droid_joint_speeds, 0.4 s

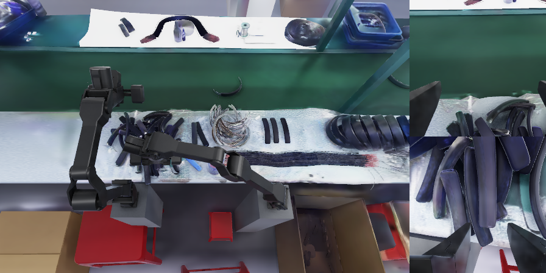R joints 77 136 134 -74 10 72, 138 190 109, 22 19 -96, 10 -98 -18, 32. L joints 0 70 74 -43 0 0, 355 308 279, 78 1 -63, 1 -100 -1, 86. Camera -190 6 963, 46 -1 -89, 1 -100 2

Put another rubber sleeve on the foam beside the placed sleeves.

[-0.01, 0.01, -0.42, 0.44, 0.04, 0.01, 0.63, 0.00, 0.00, 0.00, 0.00, 0.00, 0.00, 0.00]
